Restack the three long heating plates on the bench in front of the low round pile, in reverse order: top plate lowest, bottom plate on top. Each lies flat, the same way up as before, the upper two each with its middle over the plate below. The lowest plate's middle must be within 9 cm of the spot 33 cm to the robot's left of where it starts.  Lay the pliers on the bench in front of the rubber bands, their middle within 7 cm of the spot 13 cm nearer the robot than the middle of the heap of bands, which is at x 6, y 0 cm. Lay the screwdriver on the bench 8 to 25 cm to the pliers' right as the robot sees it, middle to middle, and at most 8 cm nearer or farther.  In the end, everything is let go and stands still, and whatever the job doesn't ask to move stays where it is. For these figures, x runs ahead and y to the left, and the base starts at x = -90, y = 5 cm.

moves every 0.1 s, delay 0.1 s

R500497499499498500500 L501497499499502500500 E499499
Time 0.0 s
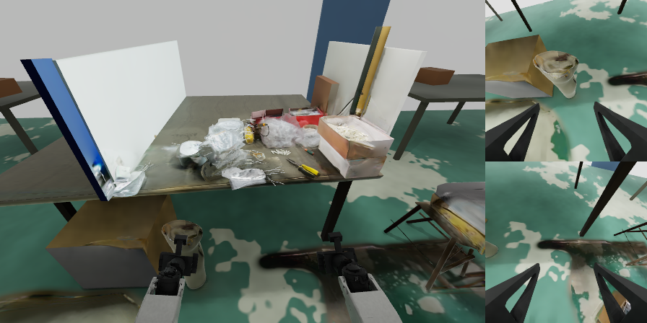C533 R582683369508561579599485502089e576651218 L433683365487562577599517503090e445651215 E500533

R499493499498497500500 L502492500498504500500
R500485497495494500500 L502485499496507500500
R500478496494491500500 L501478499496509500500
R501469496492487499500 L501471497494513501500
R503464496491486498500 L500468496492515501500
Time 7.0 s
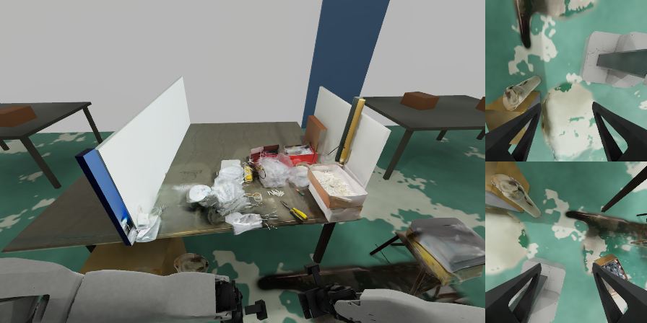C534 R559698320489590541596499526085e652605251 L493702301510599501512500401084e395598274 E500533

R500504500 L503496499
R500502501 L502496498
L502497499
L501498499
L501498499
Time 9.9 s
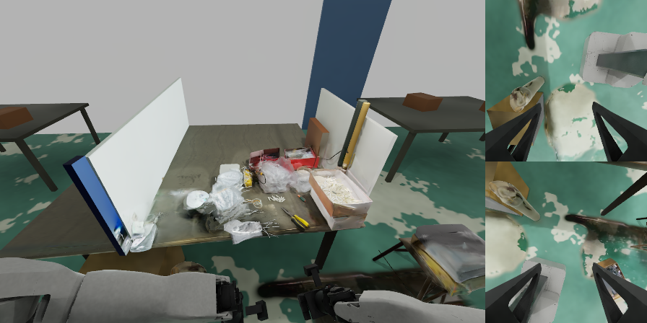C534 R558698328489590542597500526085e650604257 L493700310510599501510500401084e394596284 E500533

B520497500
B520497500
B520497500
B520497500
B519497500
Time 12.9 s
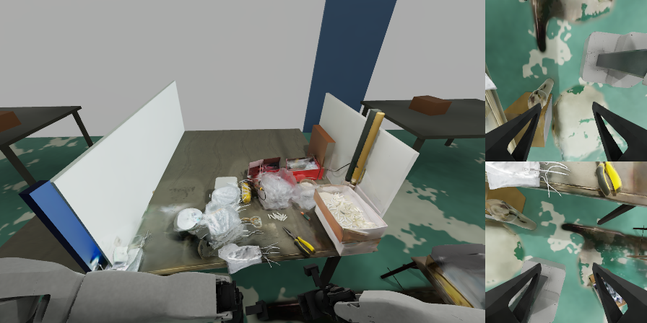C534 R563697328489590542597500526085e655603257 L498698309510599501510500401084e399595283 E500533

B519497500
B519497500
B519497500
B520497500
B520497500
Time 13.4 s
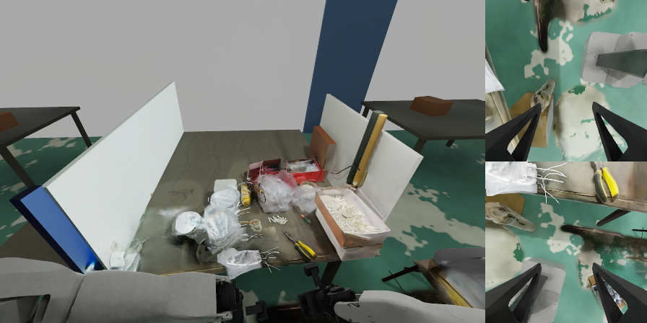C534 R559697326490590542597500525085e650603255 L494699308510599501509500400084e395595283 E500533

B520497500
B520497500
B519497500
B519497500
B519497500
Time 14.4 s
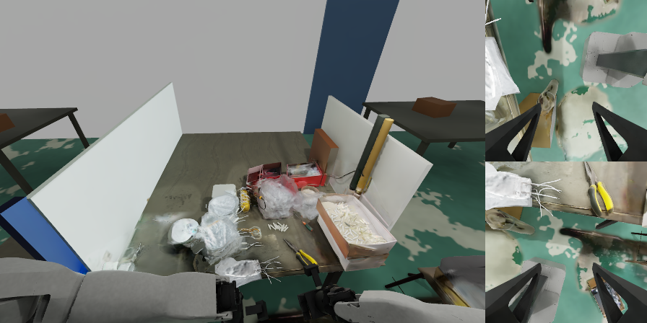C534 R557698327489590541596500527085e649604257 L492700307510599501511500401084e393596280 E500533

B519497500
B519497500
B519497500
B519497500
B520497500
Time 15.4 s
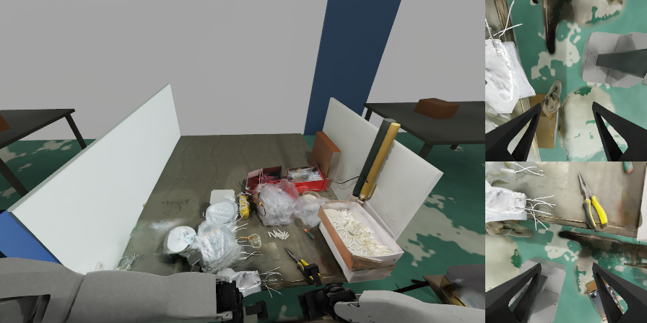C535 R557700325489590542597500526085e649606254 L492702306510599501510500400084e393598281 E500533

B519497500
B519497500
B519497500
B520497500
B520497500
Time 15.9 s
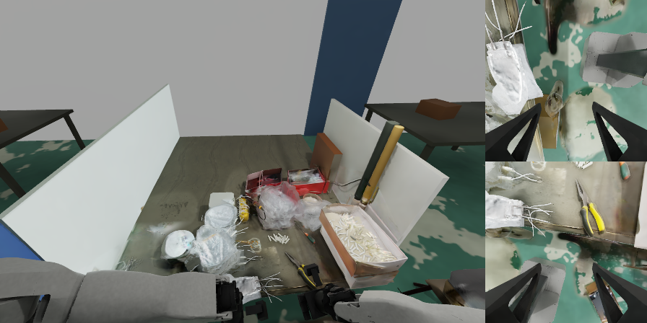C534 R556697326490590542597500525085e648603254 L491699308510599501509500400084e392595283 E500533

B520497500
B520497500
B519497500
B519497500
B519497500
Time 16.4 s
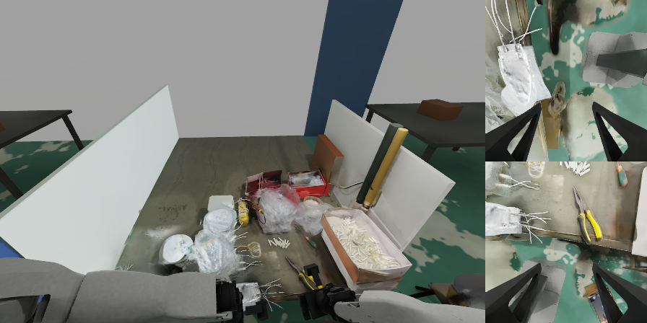C534 R557698327490590542597500525085e648604255 L491700309510599501509500400084e392596284 E500533

B519497500
B520497500
B520497500
B520497500
B520497500
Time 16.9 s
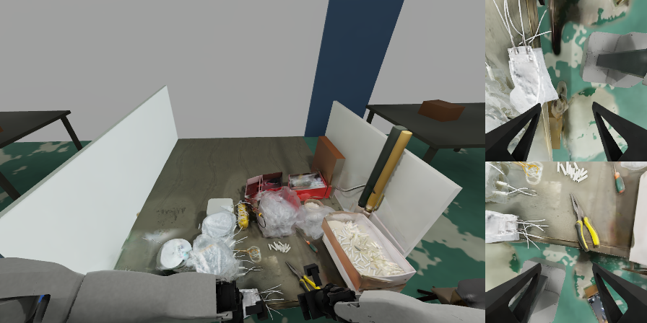C534 R558698327489590542597500526085e650604256 L493700309510599501510500401084e394596283 E500533

B519497500
B519497500
B519496500
B519496500
B520496500
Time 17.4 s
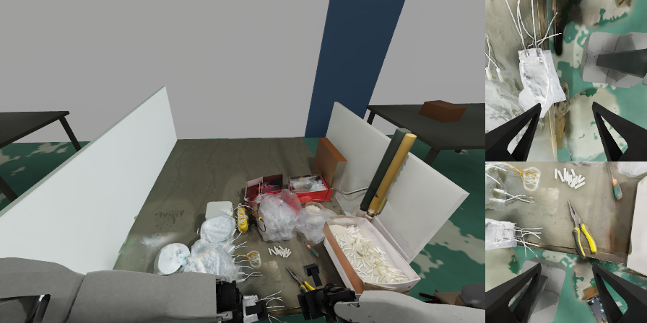C534 R561698323489590542597500526085e653604252 L496699304510599501510500401084e397596278 E500533

B520497500
B520497500
B520497500
B519497500
B519497500
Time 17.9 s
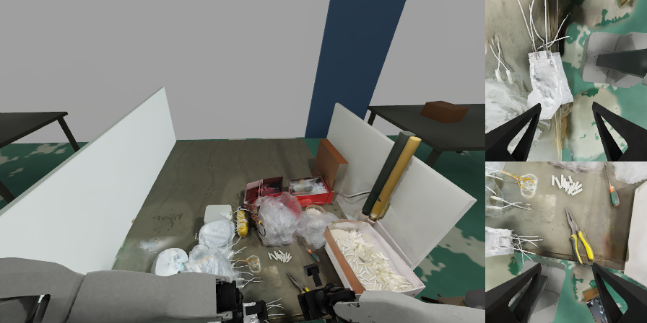C533 R557697327489590542597500525085e649604256 L492699309510599501510500400084e393596283 E500533

B519497500
B520497500
B520497500
B520497500
B520497500
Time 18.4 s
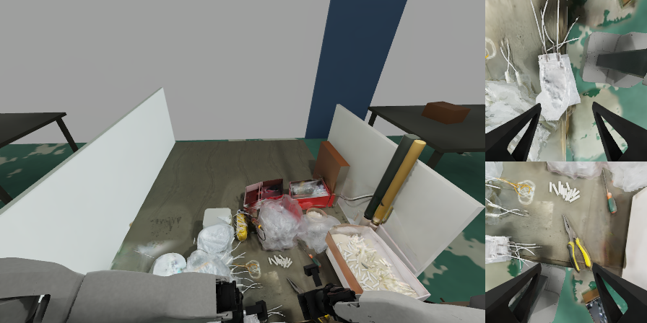C534 R560698327490590542597500525085e652604256 L495700309510599501510500400084e396596284 E500533

B519497500
B519497500
B514497500
B510498500
B505498500
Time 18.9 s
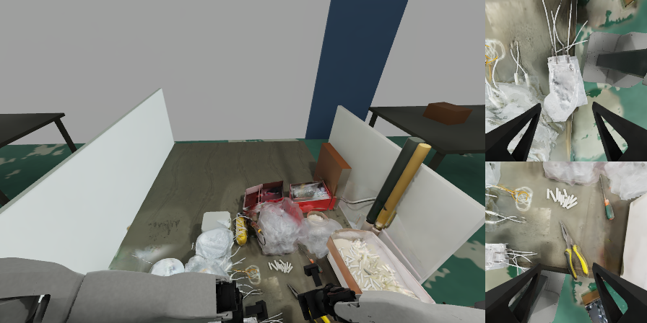C534 R553697328489590541597500526085e645603257 L488699309510599501511500401084e389595282 E500533

hold
hold
hold
E500648
E500648
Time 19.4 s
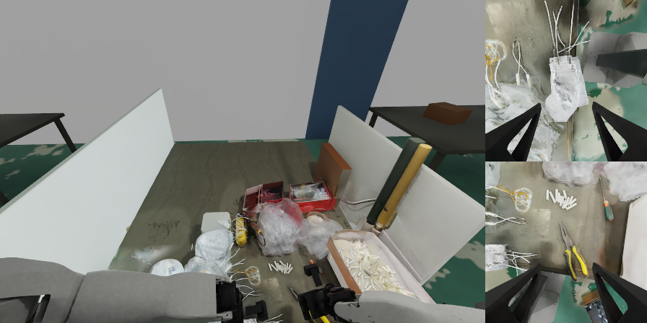C534 R559699326489590542597500525085e651605255 L494701308510599501510500400084e395597282 E500536

E500608
E500534
hold
hold
L503503501500498499495
L506508501500497497495
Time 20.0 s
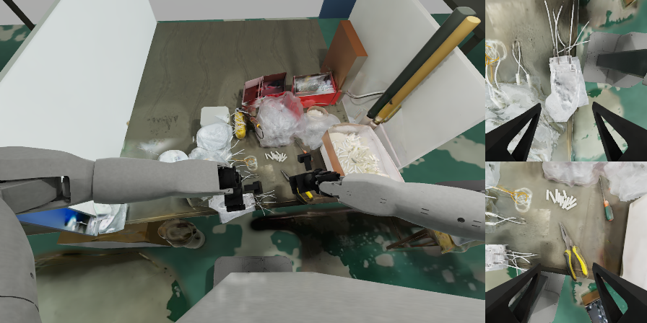C563 R556689321489590541596500527085e649595251 L491691302510599501511500401083e393588274 E500563

L507514499500496496493e500524481
L506516498500497496500e499527478
L503517495500497497500e499526478
L499517492499497498500
L497513493
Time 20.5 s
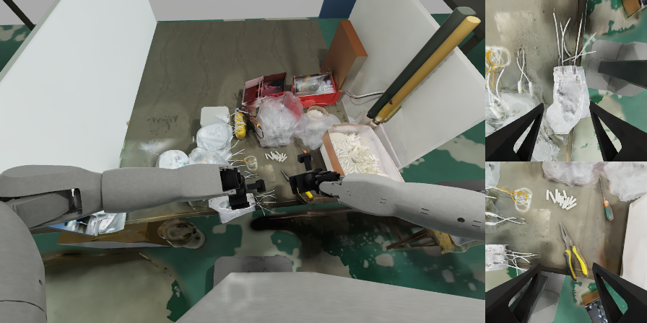C563 R556689321489590541596500527085e649595251 L495696303516599503516501401075e394597269 E500563

L499508498
L500506502e502510491
L501506503e502511490
L499507500
L497509490
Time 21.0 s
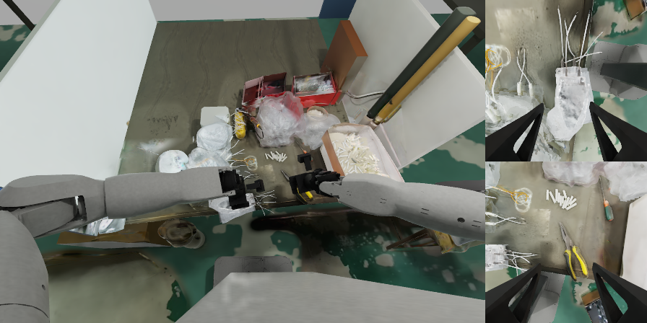C563 R556689321489590541596500527085e649595251 L495700305517598505517503402075e394601265 E500563

L499503495
hold
L501498501
L501498501
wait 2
L500503502
L501508504
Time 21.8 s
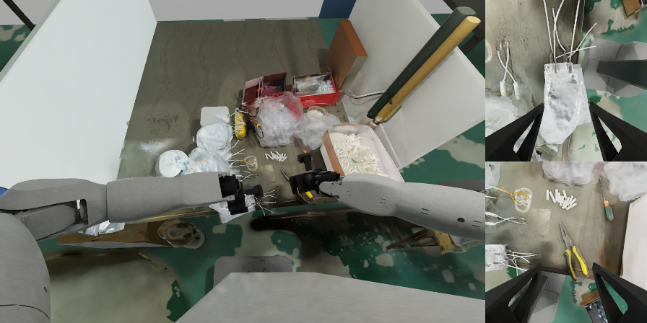C563 R556689321489590541596500527085e649595251 L494703301516599503517500401075e394603264 E500563

L502513504
L502514503e507512494
L502513500e506513492
L500514496
L500513492
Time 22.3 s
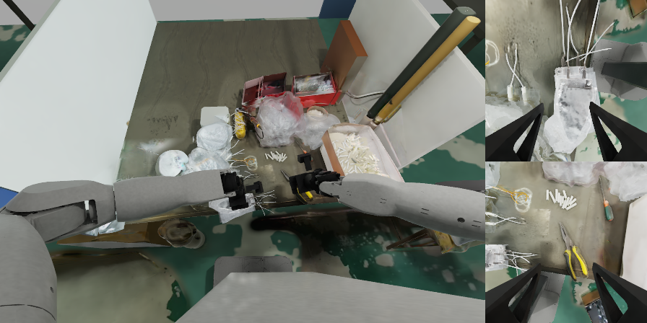C563 R556689321489590541596500527085e649595251 L494707306516599505518502402075e397606264 E500563

L500509496
L501504498500500500492
L501501499500500500492e501504495
L500500498499500500485e500503495
L499501499500500500485
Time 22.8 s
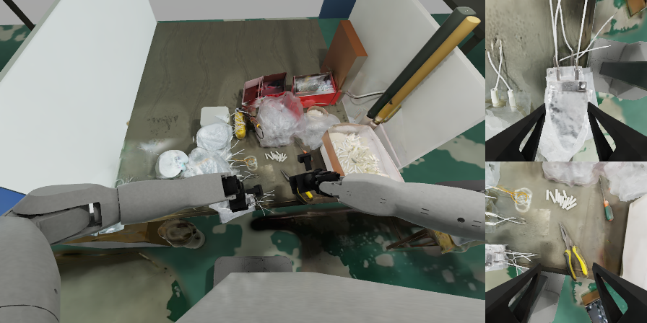C563 R556689321489590541596500527085e649595251 L495710304516599503517500402064e398608263 E500563

L499501498500500500485
L499500498500500501492
L498500499500500501492
L499495499500500500492
L499490499
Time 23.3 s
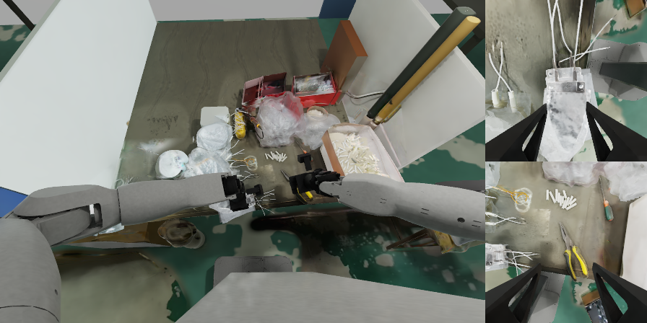C563 R556689321489590541596500527085e649595251 L495710304517599503517500402062e398608262 E500563

L499482500
L500476500
L499476502
L499476506
L499484506
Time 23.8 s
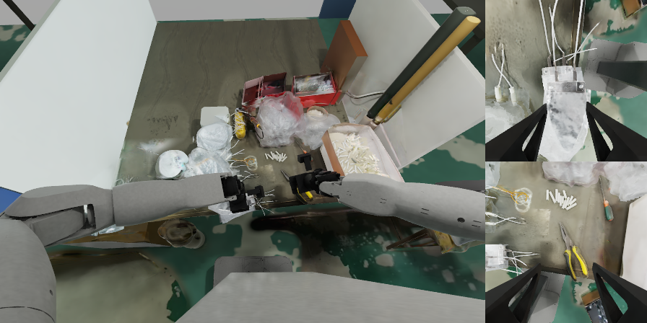C563 R556689321489590541596500527085e649595251 L495705302516599502517499401062e396606262 E500563

L500491503
L500496502
L500496501
L500496501
L500496501
L500497501
L500497501
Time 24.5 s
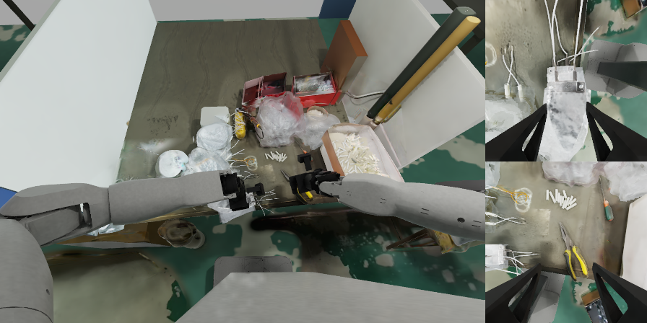C563 R556689321489590541596500527085e649595251 L495702303516599503517500401062e395605262 E500563

L500498501
L500498501
L500498501
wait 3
L493500497502500500490
L485501495504501501490
L473504490507501501490
L465506487509502502490
L473506485505501501490
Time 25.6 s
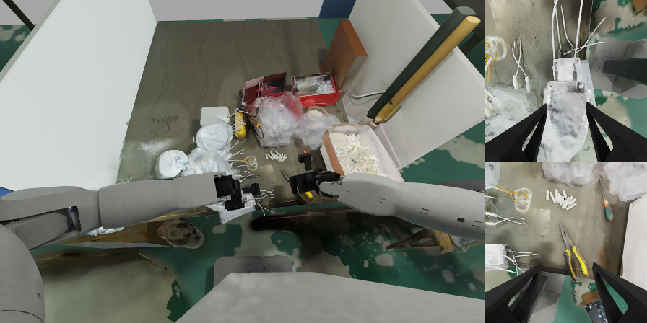C563 R556689321489590541596500527085e649595251 L489701304515598511516509402062e390603258 E500563

L472507485504502501490e481497474
L470504490507502501490e479496470
L466503489510503501490
L458507484504502501490
L456505490
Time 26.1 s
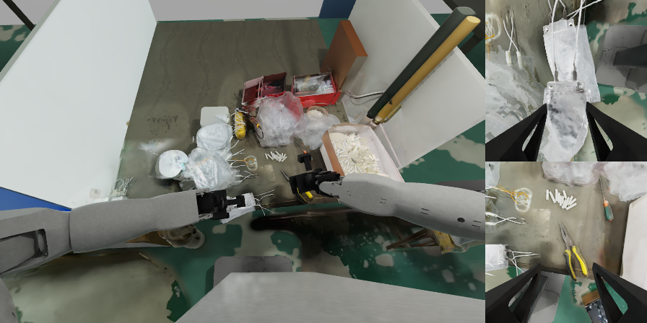C563 R556689321489590541596500527085e649595251 L475704296514597521512519403062e380600246 E500563

L458501496500501501490e479484476
L474497503e488492481
L475500502501501500490
L471505494
L463504498499502500490
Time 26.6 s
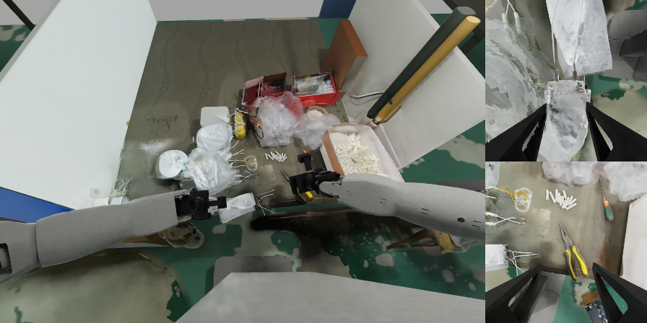C563 R556689321489590541596500527085e649595251 L459704297514596522510521403062e372594238 E500563

L469501502
L468502505497501501490e492491488
L469500507494502499490e493491490
L464501507493502499490
L471504500495501501490
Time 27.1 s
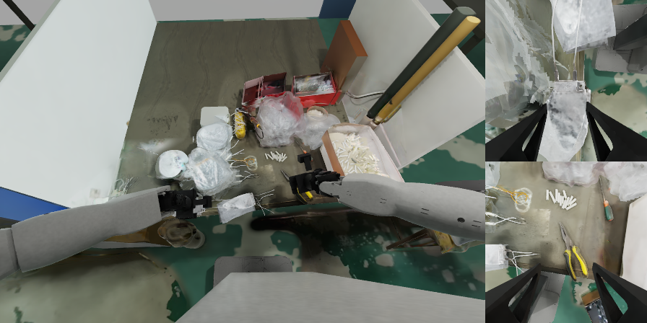C563 R556689321489590541596500527085e649595251 L445705297517597515507514401062e368589233 E500563

L468503504496500502490
L469501506495501500490
L465500508494502500490
L462501510495501500490
L460502509495501501490
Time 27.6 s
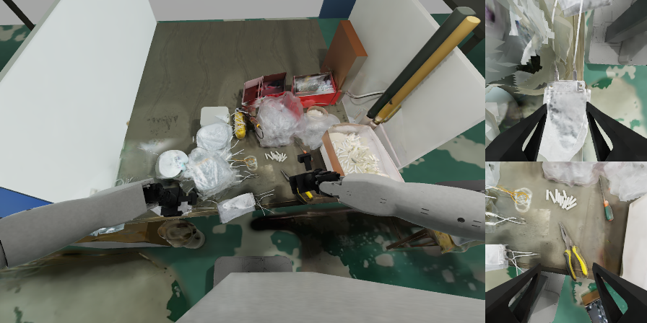C563 R556689321489590541596500527085e649595251 L430707298517599504505503400062e366585232 E500563

L468502506497500500490
L476502506e498498495
L481504503
L483507503
L489508495
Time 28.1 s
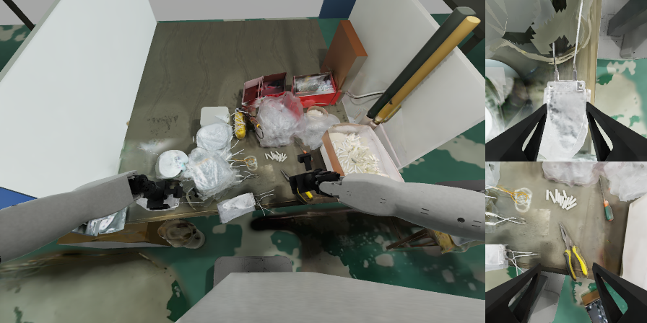C563 R556689321489590541596500527085e649595251 L417707304517599502506501400062e365583231 E500563

L493508497
L495510498
L497508498
L499508498
L502508498
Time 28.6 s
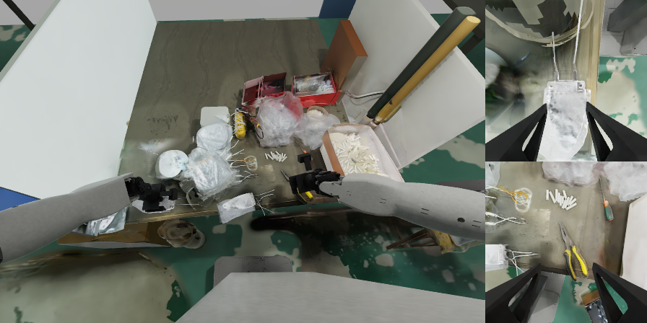C563 R556689321489590541596500527085e649595251 L412711302516599501506500400062e365584231 E500563

L503509498
L503507498
L501507498
L501508498
L502508498
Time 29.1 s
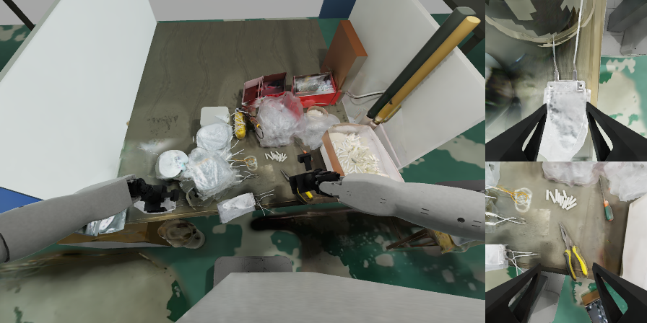C563 R556689321489590541596500527085e649595251 L412714302516599501506500400062e366586232 E500563

L503505498499501500515
L502503498499501500515
L502502498500501500512
L502502497
L502501497
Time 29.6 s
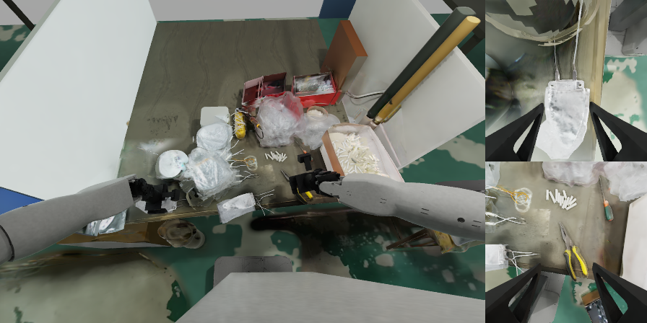C563 R556689321489590541596500527085e649595251 L412715303516599501506500400075e367587233 E500563

L501501498
hold
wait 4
L500494499
L500488499
L502476499
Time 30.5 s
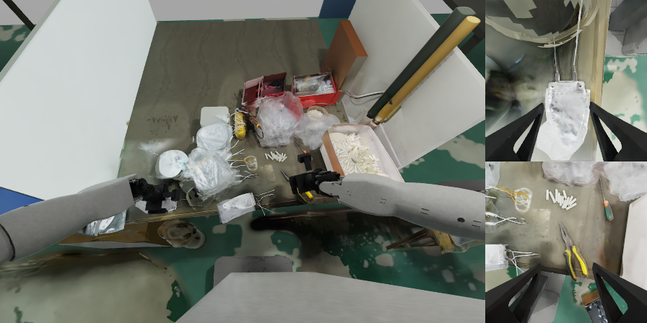C563 R556689321489590541596500527085e649595251 L413715303517599501505500400075e366586233 E500563

L503467498
L513473496502498501500
L525481498505498501500
L532489492505498500500
L538494488505499499500
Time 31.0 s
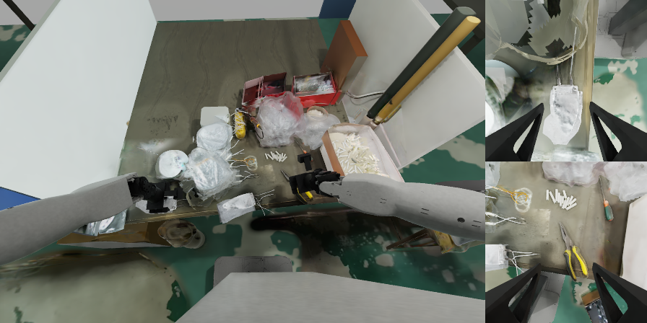C563 R556689321489590541596500527085e649595251 L420705302516599505506504400075e364582230 E500563

L537498486504499500500
L537499487504499501500
L528499491
L529499491503499499500e505512497
L530499492504498500500e507514496
